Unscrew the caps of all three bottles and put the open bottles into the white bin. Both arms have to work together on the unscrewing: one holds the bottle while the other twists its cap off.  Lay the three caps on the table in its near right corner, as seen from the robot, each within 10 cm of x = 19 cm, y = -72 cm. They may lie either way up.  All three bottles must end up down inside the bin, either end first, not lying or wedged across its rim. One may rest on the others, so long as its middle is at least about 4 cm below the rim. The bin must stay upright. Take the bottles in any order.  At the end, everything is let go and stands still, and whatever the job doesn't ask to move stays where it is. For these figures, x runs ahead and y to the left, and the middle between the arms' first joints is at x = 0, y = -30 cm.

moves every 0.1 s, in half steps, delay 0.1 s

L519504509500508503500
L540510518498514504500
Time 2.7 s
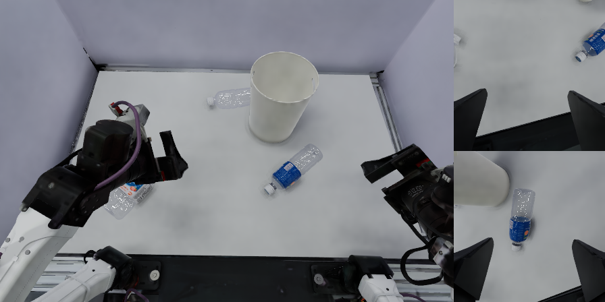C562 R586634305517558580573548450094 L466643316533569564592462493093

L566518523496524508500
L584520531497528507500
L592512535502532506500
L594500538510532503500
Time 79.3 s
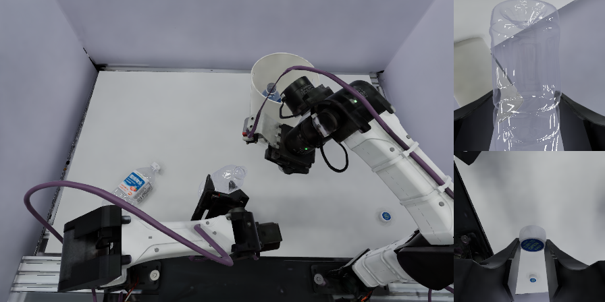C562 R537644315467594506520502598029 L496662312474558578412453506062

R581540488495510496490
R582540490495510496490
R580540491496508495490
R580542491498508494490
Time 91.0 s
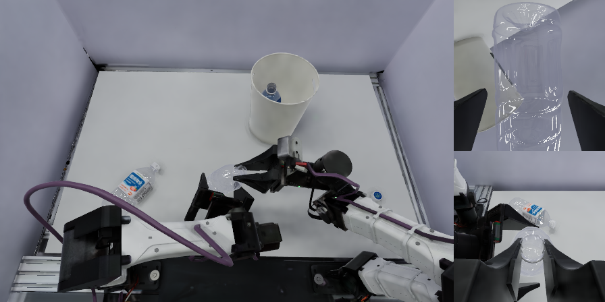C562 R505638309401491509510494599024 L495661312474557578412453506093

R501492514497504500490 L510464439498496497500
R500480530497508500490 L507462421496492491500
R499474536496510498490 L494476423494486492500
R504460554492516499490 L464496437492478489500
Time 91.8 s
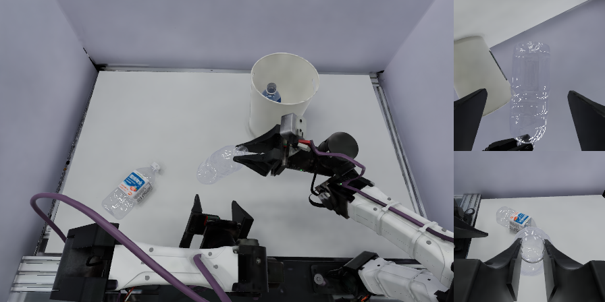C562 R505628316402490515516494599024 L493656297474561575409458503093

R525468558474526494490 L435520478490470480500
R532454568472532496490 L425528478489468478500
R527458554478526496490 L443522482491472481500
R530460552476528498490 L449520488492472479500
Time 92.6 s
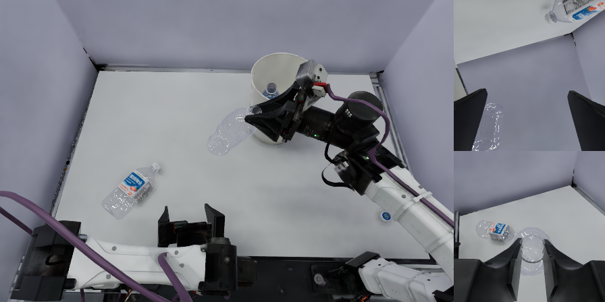C562 R512609333408495539539506592024 L475660293468571563405472483093

R534478554474528494490 L462520503494468477500
R542466568472534496490 L455524506494464477500
R536472556478528496490 L466520505494472482500
R538472552479528495490 L471520504494472482500
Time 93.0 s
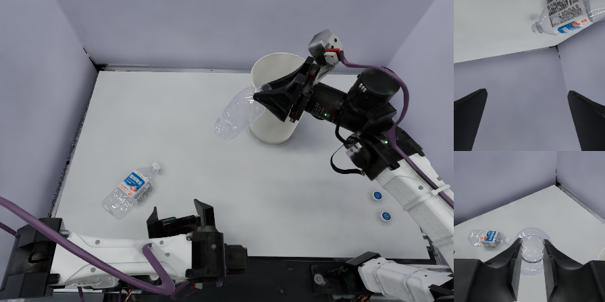C562 R516601340413498550549511586024 L469661295466574558406479471093

R542476554479528495490 L472518506495470479500
R547464565479532495490 L466518507494466477500
R540474552482528496490 L474516504496472481500
R542478551484528495490 L476516505496472481500
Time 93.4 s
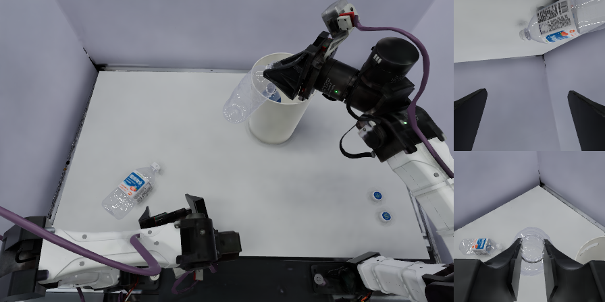C562 R521593347420502559559514580024 L464662297464578552409485460093

R546480553483528493490 L478518504496470481500
R554470564486532491490 L471518508495464479500
R546478553488528494490 L481516504496472481500
R550490555490528490490 L482516503496472481500
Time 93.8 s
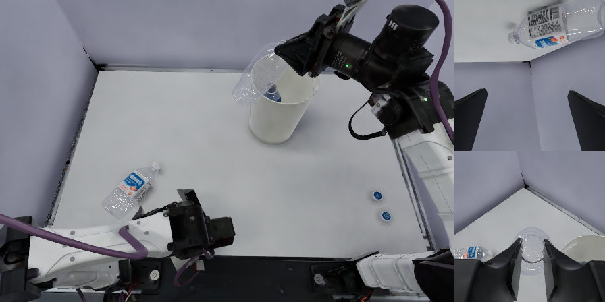C562 R527586355427506568568515572024 L459662299463580547414490449093

R553498560491528484490 L485516503496470481500
R562488576494530482490 L479516505495464479500
R553496560495524484490 L485514503495472484500
R556510556494524482490 L490514503496472481500
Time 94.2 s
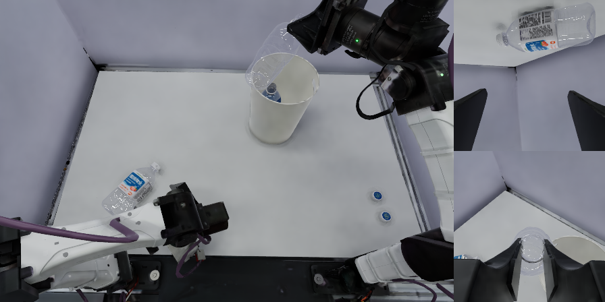C562 R533581364436509576577513563024 L455663300462583541421494439093

R554520550494522482490 L494512502496474481500
R554514554497522482490 L494512505498472480500
R553514553498520484490 L498510504499474481500
R546514543498518484490 L502508503499478481500
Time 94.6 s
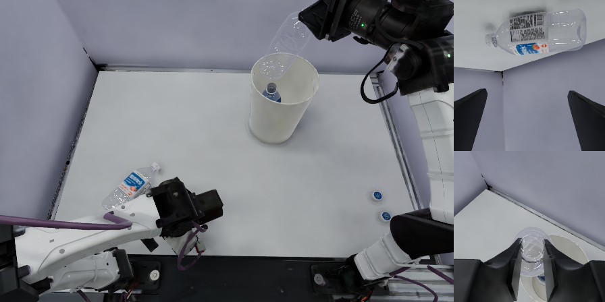C562 R539581371444514581583508556024 L452663301461585535428495431093

R533512528499514488490 L507508503500482483500
R531508519497512490490 L507506503501482482500
R531506515499512491490 L508506504501480482500
R533502515499512491490 L506504505500478480500
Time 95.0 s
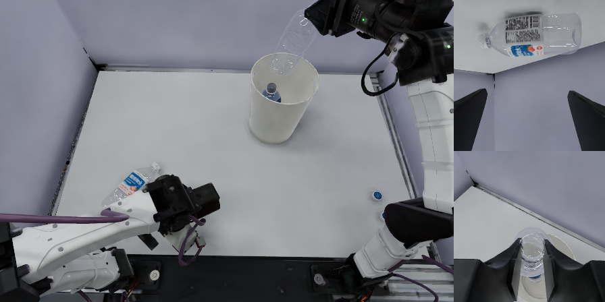C562 R543582375448517584585504552024 L450664301461586532432497427093

R535506517497512492490 L506504505500478480500
R533508518497512492490 L509504506500480480500
R530508518497512492490 L512502506502480479500
R529510516497510492490 L513500508503480480500
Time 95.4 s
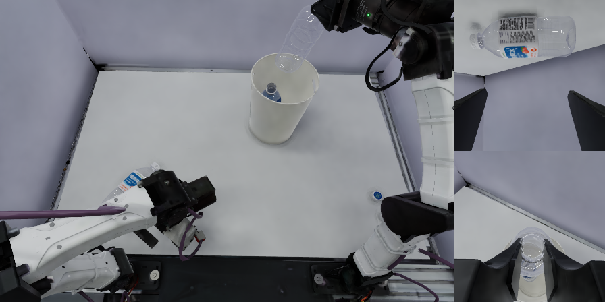C562 R546581376452518586587502549024 L448664301461588528438497422093

R524508512498508494490 L516500508504484482500
R520508510499506496490 L520498508504488482500
R516508508498506497490 L520500508505490484500
R513506508 L520500508504492485500
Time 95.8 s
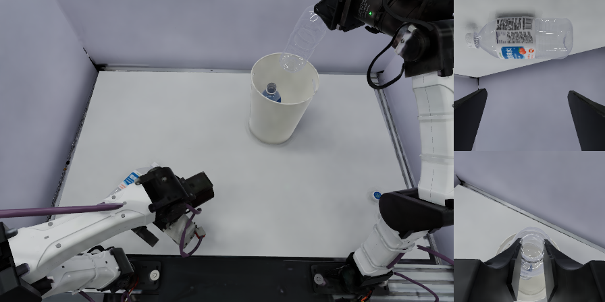C562 R548581377454520586588501547024 L447665302461588526441498419093

R513506508 L520498508504492485500
R513504508 L519498506505494486500
R512504506 L512500503503496490500
R508502504 L506502501
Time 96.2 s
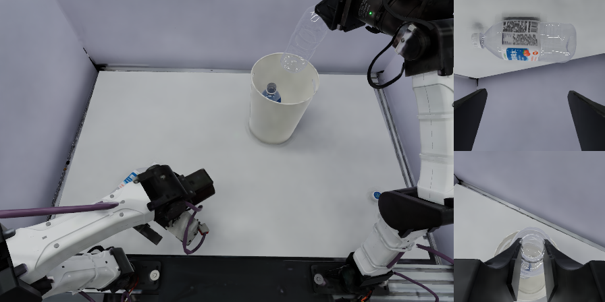C562 R549582378455521587589501546024 L449664302465590526443502418093

hold
hold
hold
hold
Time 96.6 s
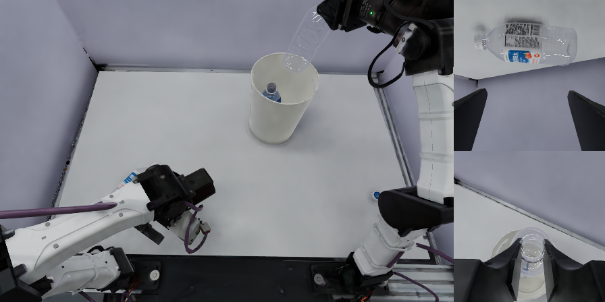C562 R550582378456521587589500545024 L450665302467591526444504417093

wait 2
R496518508499506498508 L493502500499492498500
R493534517495514496500 L487506502498484494500
R489560533489524495500 L481510504499472488500
R485568538488532494500 L481512504498466484500
